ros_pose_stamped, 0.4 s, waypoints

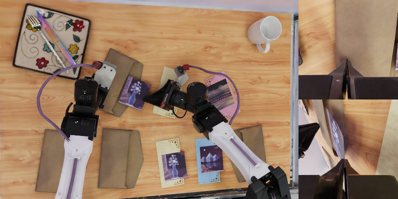R 433 56 32, 31 77 -56, -21 -52 -83, 3. L 467 228 28, 54 -24 -81, -39 -92 1, 0. Camera 448 204 857, -2 -18 -98, 1 -98 18
right_pose: {position: {x: 0.4328, y: 0.0556, z: 0.0322}, orientation: {x: -0.866, y: 0.172, z: -0.090, w: 0.461}}
right_gripper: {position: 0.0025}
left_pose: {position: {x: 0.4668, y: 0.2279, z: 0.0283}, orientation: {x: 0.931, y: -0.190, z: 0.304, w: 0.066}}
left_gripper: {position: 0.0000}

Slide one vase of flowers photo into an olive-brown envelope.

right_pose: {position: {x: 0.4366, y: 0.0556, z: 0.0231}, orientation: {x: -0.865, y: 0.176, z: -0.095, w: 0.459}}
right_gripper: {position: 0.0000}
left_pose: {position: {x: 0.4602, y: 0.2280, z: 0.0196}, orientation: {x: 0.936, y: -0.189, z: 0.287, w: 0.069}}
